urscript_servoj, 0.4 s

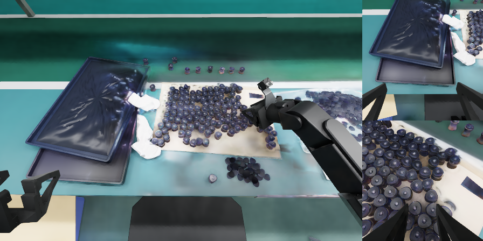R joints -5 34 17 -102 -35 13 51, 526 -209 52, 57 39 -72, 56 -83 -1, 39. L joints -30 -2 55 146 51 -25 -85, 277 323 200, 71 0 -70, 0 -100 0, 99. Torso joints 78. Base. Camera 218 25 522, 49 1 -87, 0 -100 -1
servoj([-0.0884, 0.5847, 0.3042, -1.7731, -0.6161, 0.2252, 0.8927]) # right
rq_move(155) # right
servoj([-0.5213, -0.0325, 0.9651, 2.5559, 0.8879, -0.4400, -1.4750]) # left
rq_move(1) # left
set_torso([0.078])
set_base([0.000, 0.000, 0.0000])

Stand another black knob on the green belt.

servoj([0.0196, 0.6211, 0.2865, -1.8690, -0.6125, 0.2257, 0.8636]) # right
rq_move(153) # right
rq_move(2) # left
set_base([0.000, 0.000, 0.0009])
